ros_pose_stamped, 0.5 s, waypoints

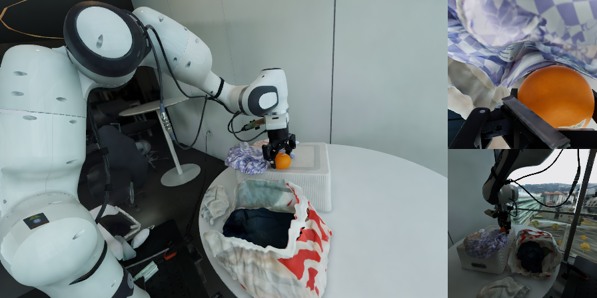R 636 98 179, 0 0 -100, 100 0 0, 75. Camera 205 -387 557, 36 84 -40, 86 -46 -20
pose: {position: {x: 0.6361, y: 0.0980, z: 0.1794}, orientation: {x: 0.706, y: 0.708, z: 0.000, w: 0.002}}
gripper: {position: 0.0747}

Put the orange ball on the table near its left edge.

pose: {position: {x: 0.6358, y: 0.0979, z: 0.1893}, orientation: {x: 0.706, y: 0.708, z: 0.000, w: 0.002}}
gripper: {position: 0.0330}
